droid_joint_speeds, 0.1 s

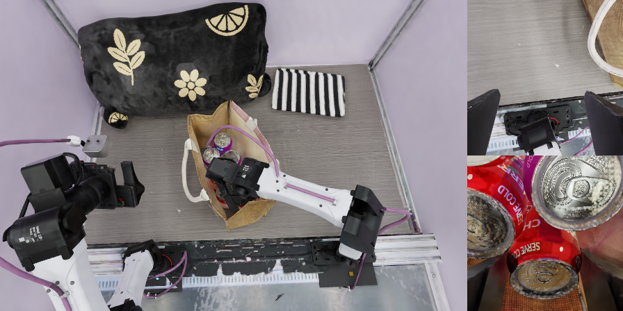R joints 62 107 90 -66 8 34, 170 3 105, 18 4 -98, 46 -89 5, 66. L joints 15 56 87 -85 18 13, 170 307 298, 62 -15 -77, -9 -99 12, 86. Camera -1 36 910, 37 0 -93, -4 -100 -2

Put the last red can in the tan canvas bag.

[0.00, 0.00, 0.00, 0.00, 0.00, 0.00, 0.42, 0.00, 0.00, 0.00, 0.00, 0.00, 0.00, 0.00]
